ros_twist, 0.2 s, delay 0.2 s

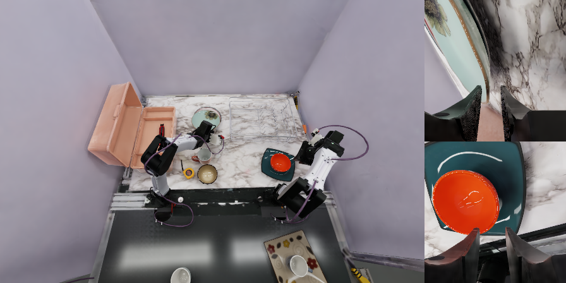R 174 -405 146, 42 2 -91, -38 -90 -20, 28. L 412 106 54, 68 -19 -71, -68 21 -70, 23. Camera -167 41 950, 49 0 -87, -1 -100 0

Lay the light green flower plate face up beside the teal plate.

right_twist: {linear: {x: 0.000, y: 0.000, z: 0.000}, angular: {x: 0.00, y: 0.00, z: 0.00}}
right_gripper: {position: 0.029}
left_twist: {linear: {x: 0.004, y: -0.003, z: 0.005}, angular: {x: -0.01, y: 0.01, z: -0.01}}
left_gripper: {position: 0.032}
